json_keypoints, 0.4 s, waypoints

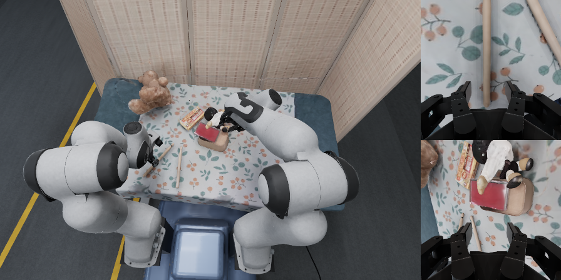R 460 -104 228, 13 49 -86, -23 -83 -51, 50. L 321 270 80, 0 0 -100, -54 -84 -1, 50. Camera -153 -41 1196, 48 1 -88, 4 -100 1
{"right": {"points": [444.7, -162.4, 331.6, 468.3, -74.7, 245.7, 452.5, -133.0, 210.3]}, "left": {"points": [320.7, 269.2, 199.7, 302.2, 240.6, 79.5, 340.0, 298.9, 79.9]}}

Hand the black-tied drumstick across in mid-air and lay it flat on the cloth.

{"right": {"points": [444.3, -162.8, 331.7, 467.9, -75.1, 245.8, 452.0, -133.3, 210.5]}, "left": {"points": [320.3, 273.1, 145.4, 304.3, 248.4, 25.3, 337.6, 298.8, 25.6]}}
